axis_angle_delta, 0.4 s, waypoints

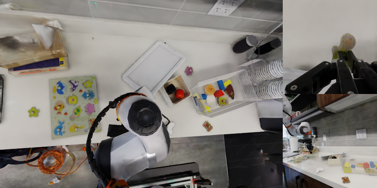R 500 182 115, 14 9 -99, 12 99 10, 11. Camera 454 200 700, 16 -17 -97, -4 -99 17

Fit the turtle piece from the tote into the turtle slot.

position: -2.3 16.7 -4.2; rotation: 0.01 -0.26 -0.96 9.5; gripper: 0.0
